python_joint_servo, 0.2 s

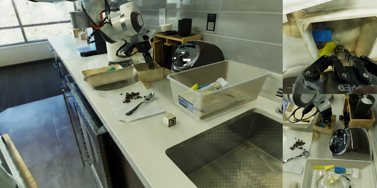R joints 16 59 2 -66 -24 135 67, 783 207 37, 25 -17 -95, 58 81 1, 29. Camera 79 -440 377, 61 65 -45, 70 -71 -6
arm.servo_j([0.287, 1.032, 0.033, -1.154, -0.411, 2.351, 1.176])
arm.gripper.move(0.029)

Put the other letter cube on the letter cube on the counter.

arm.servo_j([0.287, 0.998, 0.031, -1.209, -0.416, 2.373, 1.186])
arm.gripper.move(0.000)
